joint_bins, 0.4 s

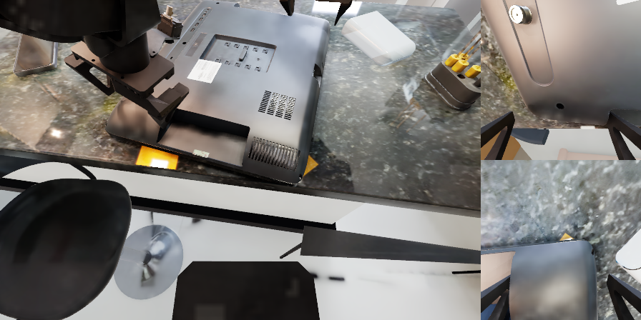R joints -94 7 109 -46 -111 -58 66, 762 -146 40, 20 -18 -96, -37 -93 10, 100. L joints 113 -34 -120 126 109 58 -71, 465 191 55, 4 25 -97, -45 -86 -25, 100. Torso joints 44. Base. Camera 218 24 308, 50 0 -87, 0 -100 0

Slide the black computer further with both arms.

128 129 127 126 128 126 129 252 128 122 127 127 118 120 124 253 128 128 128 128
